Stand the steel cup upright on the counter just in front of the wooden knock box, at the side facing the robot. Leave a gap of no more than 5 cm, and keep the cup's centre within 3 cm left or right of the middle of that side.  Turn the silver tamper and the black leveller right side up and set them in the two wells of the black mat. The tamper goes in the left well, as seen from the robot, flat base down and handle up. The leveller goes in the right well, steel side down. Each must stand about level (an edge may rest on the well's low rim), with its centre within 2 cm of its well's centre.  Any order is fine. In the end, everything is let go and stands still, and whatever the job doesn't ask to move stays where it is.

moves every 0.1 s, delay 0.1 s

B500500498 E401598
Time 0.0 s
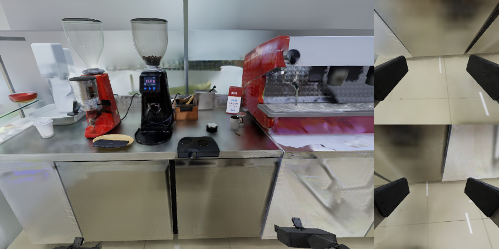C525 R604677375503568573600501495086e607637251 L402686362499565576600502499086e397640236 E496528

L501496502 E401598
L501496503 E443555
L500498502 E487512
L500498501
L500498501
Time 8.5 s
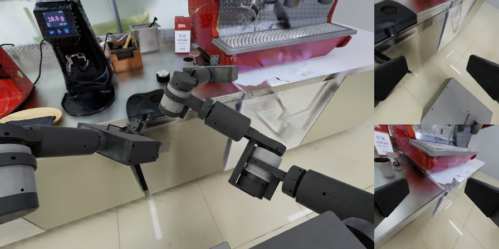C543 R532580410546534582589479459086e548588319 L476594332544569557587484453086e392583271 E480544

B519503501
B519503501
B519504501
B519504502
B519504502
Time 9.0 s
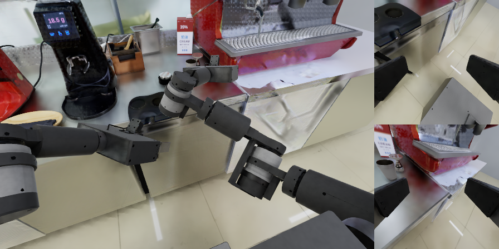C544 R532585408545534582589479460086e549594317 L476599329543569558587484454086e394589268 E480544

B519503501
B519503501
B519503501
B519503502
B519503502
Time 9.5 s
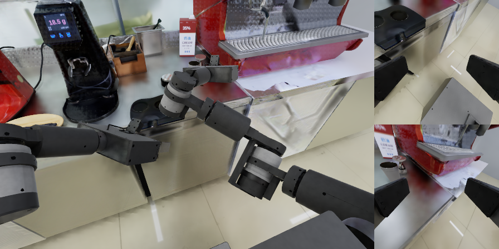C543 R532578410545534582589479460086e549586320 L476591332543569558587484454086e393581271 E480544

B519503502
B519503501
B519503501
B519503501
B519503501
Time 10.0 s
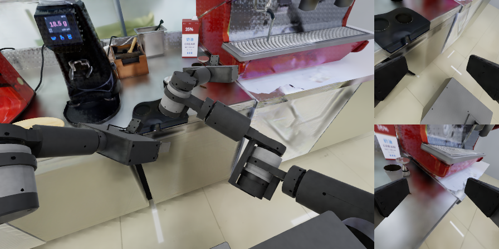C544 R532580410546534582589479459086e548588320 L476593332543569558587484453086e393583271 E480544

B519503501
B519503501
B519504502
B519504502
B519504502
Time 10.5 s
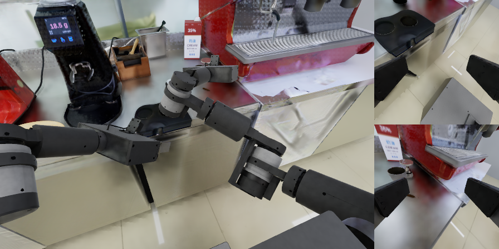C544 R531581410545534582589479460086e548590319 L475595331543569558587484454086e392585270 E480544

B519503501
B519503501
B519503501
B519503501
B519503501
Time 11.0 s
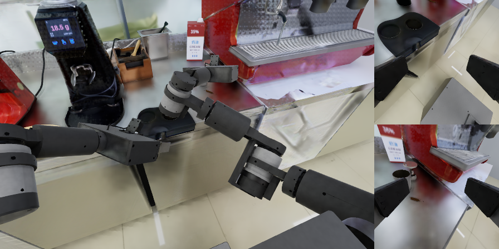C543 R532580411546534582589479459086e547588321 L475594333544569557587484453086e392583273 E480544

B519503502
B519503502
B519503501
B519503501
B519503501
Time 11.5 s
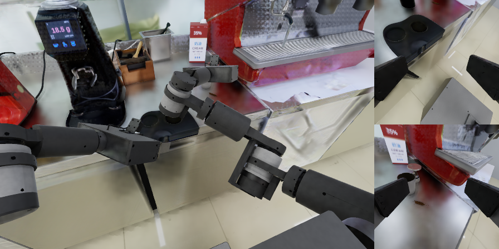C543 R538580411546534582589479459086e554588320 L481593333544569557587484453086e398583273 E480544

B519503501
B519503501
B519503502
B519504502
B519504501
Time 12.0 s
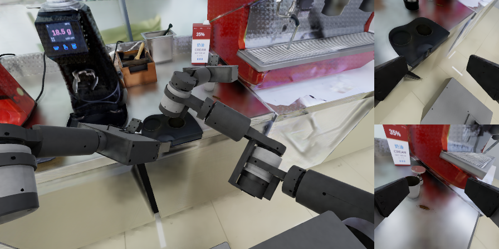C544 R531584407545534582589479460086e548592317 L476598329543569558587484454086e393587268 E480544

B519504501
B519503501
B519503501
B519503502
B519503502
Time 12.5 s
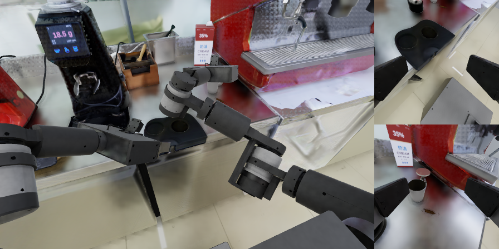C544 R531580408546534582589479459086e547588318 L475594330543569558587484453086e392583269 E480544

B519503501
B519503501
B519503501
B519503502
B519503501
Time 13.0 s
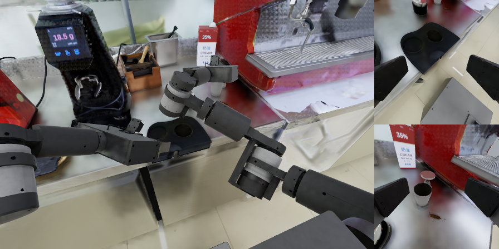C543 R532583412546534582589479459086e548591322 L476596334544569558587484453086e393586273 E480544

B519503501
B519503501
B519503501
B519503502
B514503501
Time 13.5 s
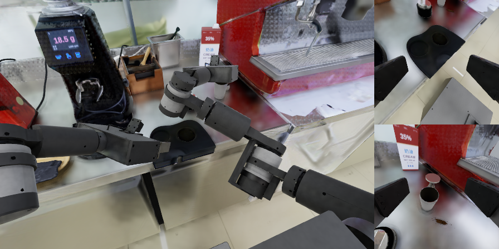C543 R530580413546534582589479459086e547589322 L474594335543569558587484453086e391583273 E480544

B509502501
B505502501
hold
hold
hold
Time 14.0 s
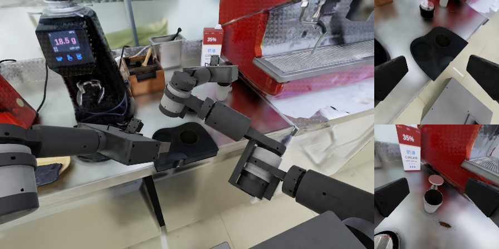C543 R535582408544534583590481460086e553592317 L479595330543569558587484454086e396585268 E480544

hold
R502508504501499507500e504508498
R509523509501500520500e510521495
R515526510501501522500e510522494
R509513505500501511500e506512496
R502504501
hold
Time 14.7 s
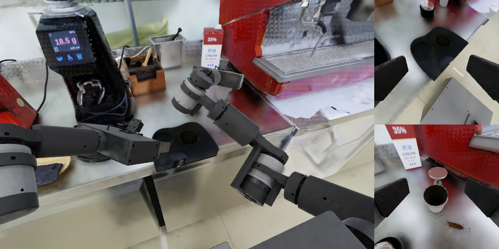C543 R539589411537543582591500459086e555596316 L479595330543569558587484454086e396585268 E480544

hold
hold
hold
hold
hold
